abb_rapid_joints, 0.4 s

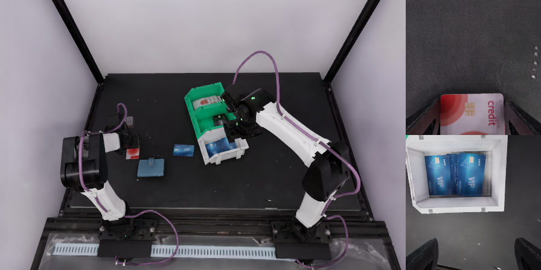R joints 38 101 95 -74 4 21, 293 -92 190, 18 5 -98, 29 -96 1, 63. L joints 9 100 43 -3 4 3, 370 349 15, 50 0 -86, 8 -100 4, 53. Camera -170 11 970, 51 3 -86, 2 -100 -2
T_ROB_R: MoveAbsJ [37.9,100.7,94.9,-73.9,4.0,20.6], vmax, fine, tool0;
T_ROB_R: g_MoveTo 63.5;
T_ROB_L: MoveAbsJ [9.3,99.9,43.5,-3.4,3.8,2.9], vmax, fine, tool0;
T_ROB_L: g_MoveTo 52.9;

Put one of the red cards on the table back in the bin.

T_ROB_R: g_MoveTo 64.3;
T_ROB_L: MoveAbsJ [9.1,99.8,43.3,-2.1,2.7,2.7], vmax, fine, tool0;
T_ROB_L: g_MoveTo 50.7;
